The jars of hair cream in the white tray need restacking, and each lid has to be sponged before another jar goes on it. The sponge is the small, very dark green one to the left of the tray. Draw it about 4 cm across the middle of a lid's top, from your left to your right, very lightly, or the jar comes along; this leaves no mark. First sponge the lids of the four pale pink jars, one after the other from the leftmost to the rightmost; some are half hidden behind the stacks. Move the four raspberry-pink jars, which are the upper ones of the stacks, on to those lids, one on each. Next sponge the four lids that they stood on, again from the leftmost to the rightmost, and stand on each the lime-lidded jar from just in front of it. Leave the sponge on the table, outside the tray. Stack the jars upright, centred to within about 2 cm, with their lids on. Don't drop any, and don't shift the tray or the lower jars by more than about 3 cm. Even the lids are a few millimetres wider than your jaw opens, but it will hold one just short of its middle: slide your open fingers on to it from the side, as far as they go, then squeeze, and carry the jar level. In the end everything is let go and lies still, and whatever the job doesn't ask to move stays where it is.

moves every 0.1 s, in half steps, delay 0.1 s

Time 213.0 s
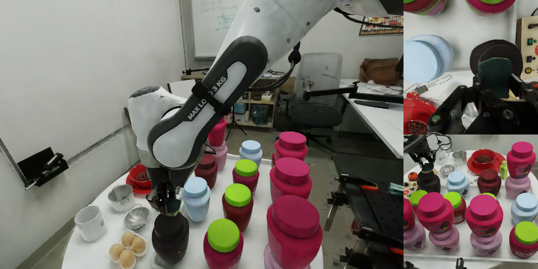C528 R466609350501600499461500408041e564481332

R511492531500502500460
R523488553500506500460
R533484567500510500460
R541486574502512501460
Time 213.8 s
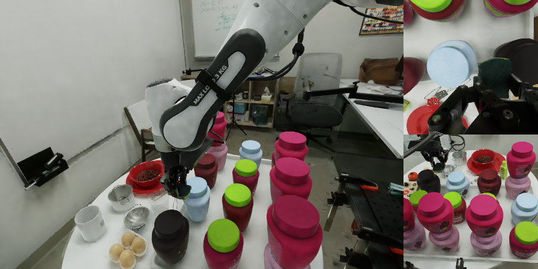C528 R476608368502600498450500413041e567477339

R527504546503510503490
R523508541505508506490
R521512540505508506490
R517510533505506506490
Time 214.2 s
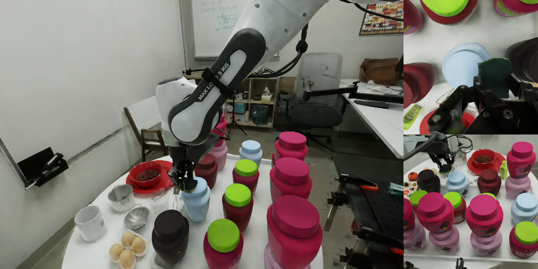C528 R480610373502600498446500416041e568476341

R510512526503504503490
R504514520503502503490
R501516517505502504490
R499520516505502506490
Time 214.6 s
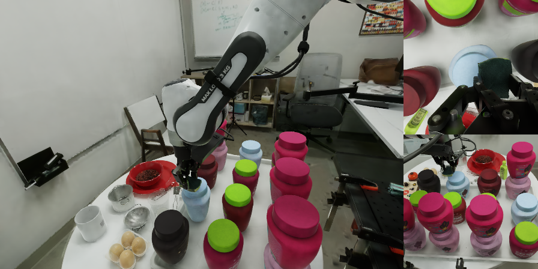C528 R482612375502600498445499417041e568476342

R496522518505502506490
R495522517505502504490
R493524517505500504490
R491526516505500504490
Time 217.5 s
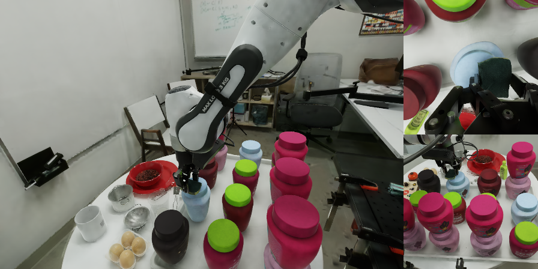C528 R481616377500600500444500417045e567479342

R502500501500500500494
hold
R505500506
R505500510500502500500
R508500515
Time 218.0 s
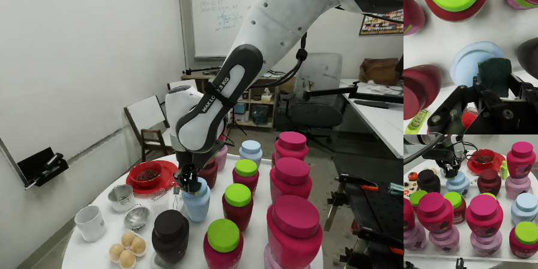C528 R482616378500600500444500417042e567479342

R508500519500504500500
R508500519
R508502519
R509502518500504500500
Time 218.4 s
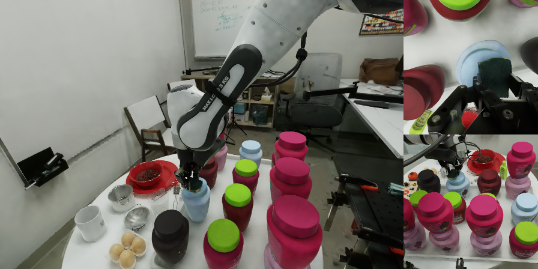C528 R483616381500600500443500418042e567479344

R507502517
R507502517
R507502517500504500500
R509502518
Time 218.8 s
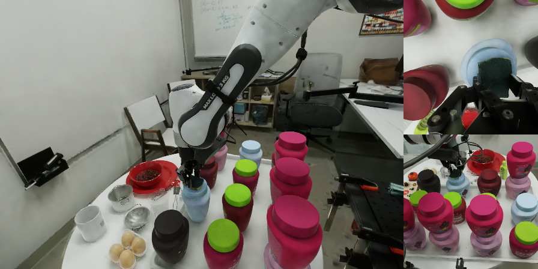C528 R484616383500600500441500419042e567479345

R508502519
R508502519500504500500
R508502519
R509502518
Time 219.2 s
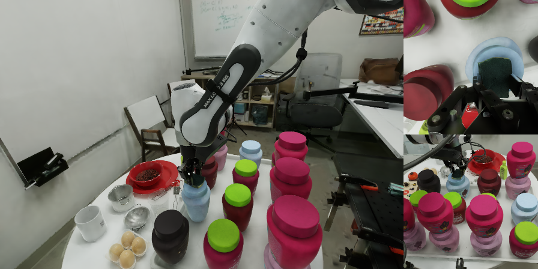C528 R485616386501600500440500420042e568479346

R507502517500504500500
R505472512
R504444508
R501446503
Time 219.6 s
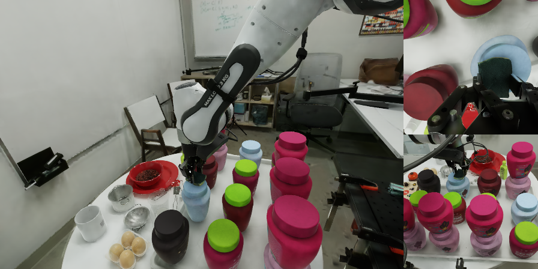C528 R485615389500600501438501421042e568478346

R503452497
R508468494
R511482493
R513488494
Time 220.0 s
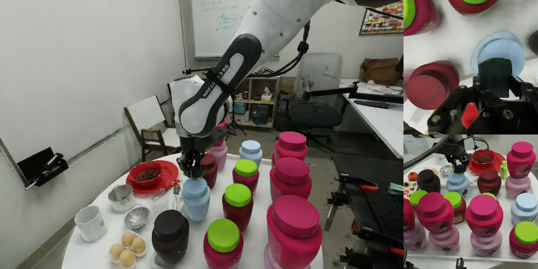C528 R484611389500600500438500421042e569476346

R511490493
R508490496
R503492497
R501494498
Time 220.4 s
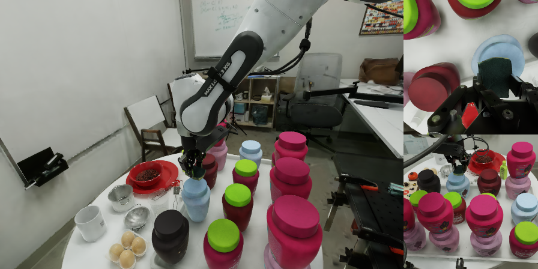C528 R486610388501600500438500421042e570475346

hold
hold
hold
hold
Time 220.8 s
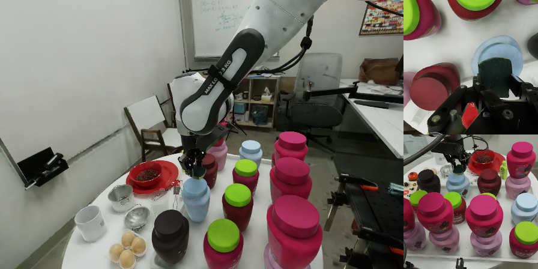C528 R486609388501600500438500421042e570474346

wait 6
R501500517500510500460
R504496535500520500460
R509492557500536500460
R510490573500546500460
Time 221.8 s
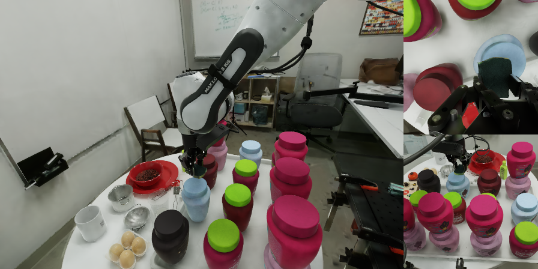C528 R487608393501600500431501428041e570474346

R510492581500552500460
R509494585500556500490
R508502587500556500490
R506508588500556500490
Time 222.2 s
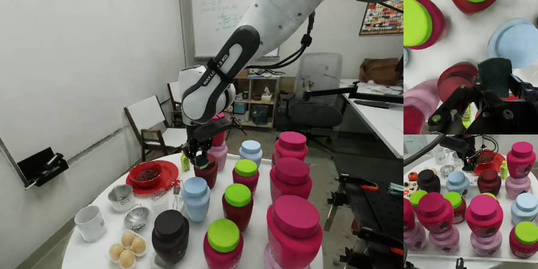C528 R490606403501600500416501446041e571475348

R499514563500540500490
R496522558500538500490
R494528551498536499490
R494528551498536499490
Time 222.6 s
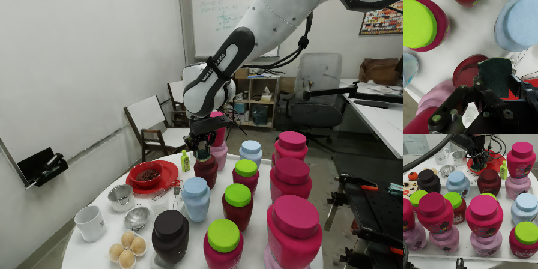C528 R492607412500600500407500463041e571477351

R493524542500526500490
R492530533500520500490
R489532522500516500490
R488534517500516500490
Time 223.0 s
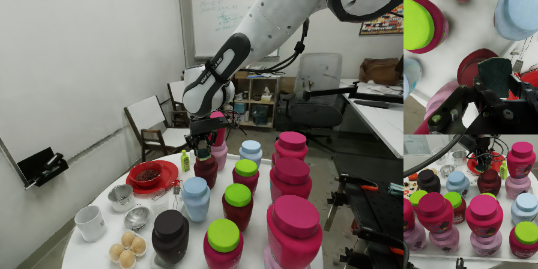C528 R492610416501600500403500474041e570481353

R490534518500514500490
R490532518500512500490
R492528518500510500490
R490526518500508500490
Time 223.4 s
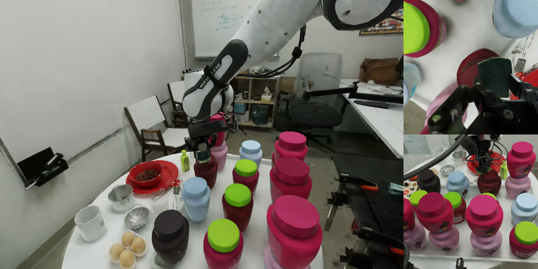C528 R492613416501600500402501478041e569483354

R491528516499506502490
R491524514
R491520514
R491514514
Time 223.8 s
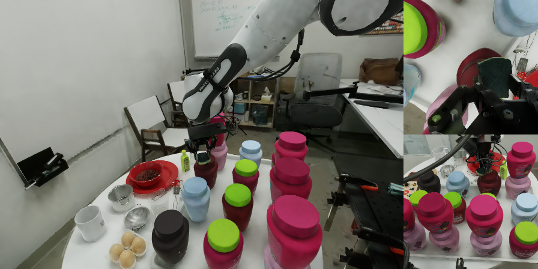C528 R492614417501600499402501479041e568485354

R490512512
R490510512
R490510512
R491510510
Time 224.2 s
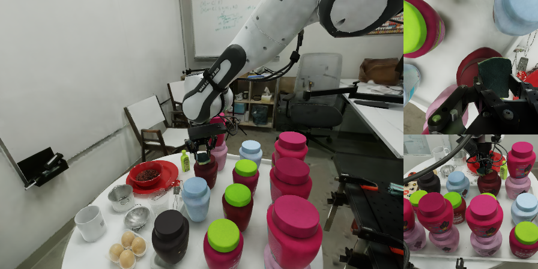C528 R492615418501600500402501479041e568486355

R492510506
R494506500
R496502499
hold
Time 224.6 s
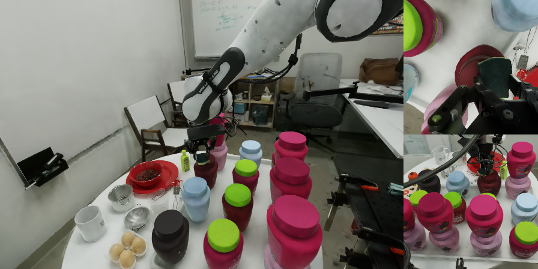C528 R491616419500600499402500480041e568487356

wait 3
R504498499
R504498499
R504498499
R504498499
R504498499
R504500499503500499514
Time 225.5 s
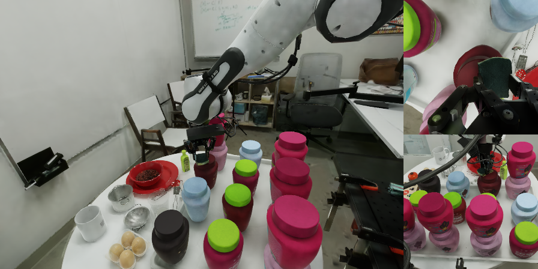C528 R491616418500600499402500480041e568487356

R504500499503500499511
R504500499503500499511
R503500499501500498505
R503500499500500500490
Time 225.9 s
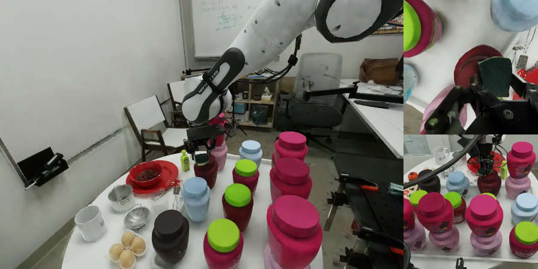C528 R491616419500600499402500480050e568487356

R501500498500500500490
R501500498500500500494
hold
R503500503
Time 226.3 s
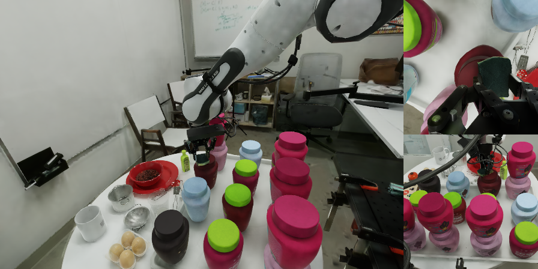C528 R492616419500600499402500481042e568487356

R506500508500502500500
R508500513
R511500518500504500500
R514500521
R515500524
R515498524500504500500
R514498523
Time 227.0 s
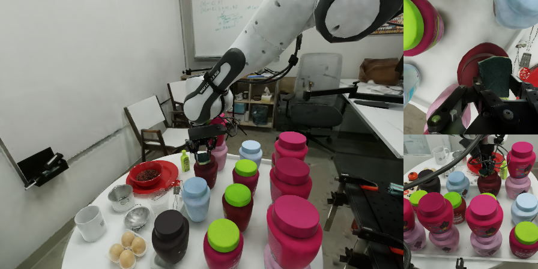C528 R493617421500600499402500482042e568487357

R514498523500504500500
R514498523
R514498523
R514500523500504500500
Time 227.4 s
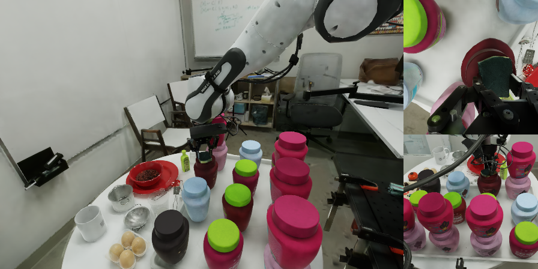C528 R495617423501600500401500484042e569487358

R514500521
R514500521
R512500521500504500500
R512500523
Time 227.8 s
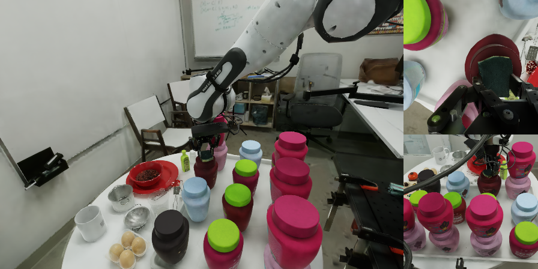C528 R496617425501600500401501485042e569487359

R514500523
R514500523500504500500
R511472518
R506444513
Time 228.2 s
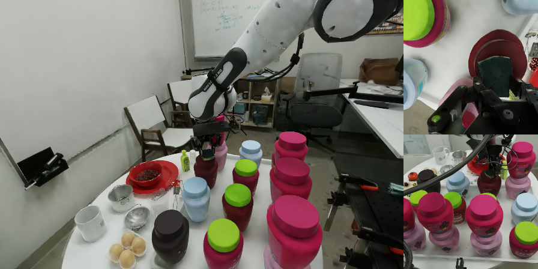C528 R498616428501600500401501487042e570487359

R504446508
R506456502
R509474497
R513490494
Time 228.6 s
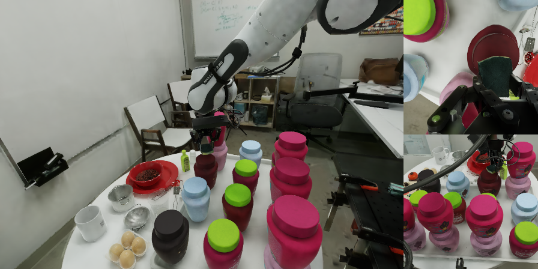C528 R497610429499600501401499488042e571484359

R511498497
R507500498
hold
hold
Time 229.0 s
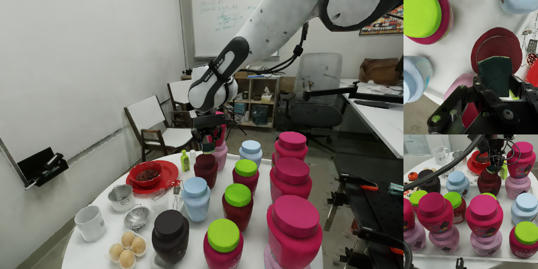C528 R499610429501600500401501488042e571483359

hold
hold
hold
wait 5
R499500483499500502460
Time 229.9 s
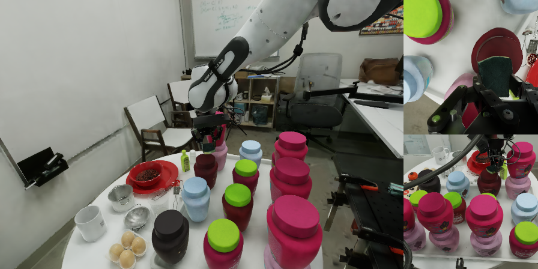C528 R499610429501600500401501488041e571482358

R503498463499500502460
R529492455499500502460
R555486452499500502460
R579478469501500503460
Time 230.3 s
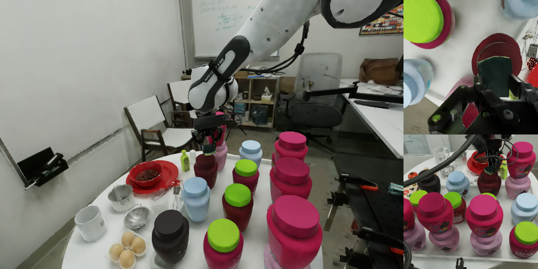C528 R502609424502600499401502487040e573478357

R595472486
R602472501
R604472508503496505490
R602480516500494506490
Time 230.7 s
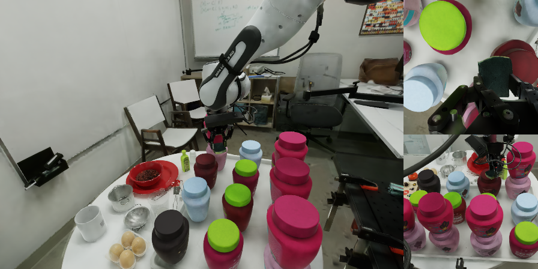C528 R516606425503600499401503487040e577471356

R598486521500494506490
R593496530500494506490
R587502538502494507490
R578512546502494507490
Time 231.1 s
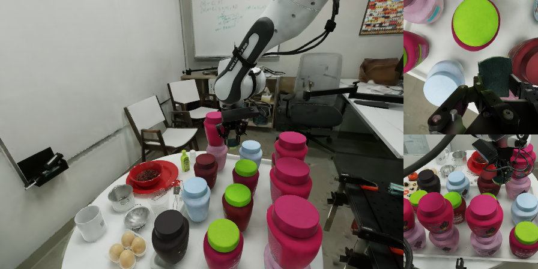C528 R528605429503600499401503485040e581466358

R570520550502494507490
R545516535502496507490
R535522534502496507490
R526526531502496507490
